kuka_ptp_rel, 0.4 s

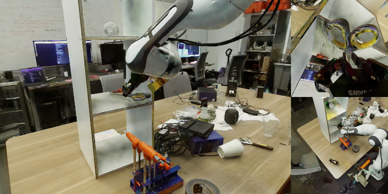R joints -9 25 13 -108 15 172 -41, 783 26 370, 64 10 -76, -37 91 -19, 20. Camera 80 428 596, 78 -56 -29, -58 -81 -1

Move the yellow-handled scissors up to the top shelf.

PTP_REL {A1 1.14, A2 -13.03, A3 -0.04, A4 -10.85, A5 0.74, A6 -1.66, A7 3.10}
GRIP(0.1)
